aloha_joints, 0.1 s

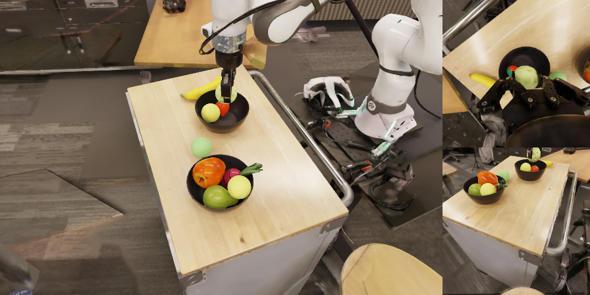R joints 14 4 -26 -120 0 124 18, 538 -122 113, -3 -3 -100, 53 85 -4, 54. Camera 843 557 728, -25 -60 -76, -92 38 0
[0.241, 0.077, -0.460, -2.100, 0.007, 2.164, 0.322, 0.62]

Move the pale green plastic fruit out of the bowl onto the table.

[0.166, 0.306, -0.469, -1.798, 0.144, 2.066, 0.181, 0.17]
